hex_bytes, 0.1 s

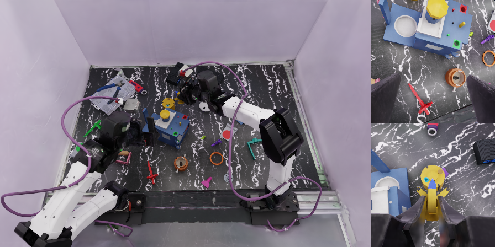R -32 791 600, -74 40 54, 59 -1 81, 15. L -155 731 384, 34 58 74, 94 -25 -23, 86. Camera 962, -1 87 50, 100 1 0

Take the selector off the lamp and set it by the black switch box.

7BC86283F7D97FF813FFF800800800800800800000
